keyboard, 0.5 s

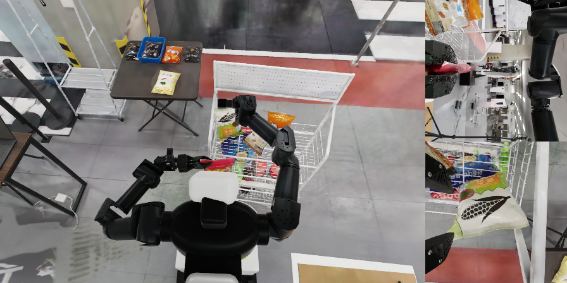R 133 1153 894, -6 90 42, 3 -42 91, 63. L -23 1124 553, 100 0 6, 6 3 -100, 9. Camera 1409, -1 86 52, 100 1 0

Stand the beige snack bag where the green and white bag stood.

R> d46 f10 s11 k2 e11 j4 L> x5
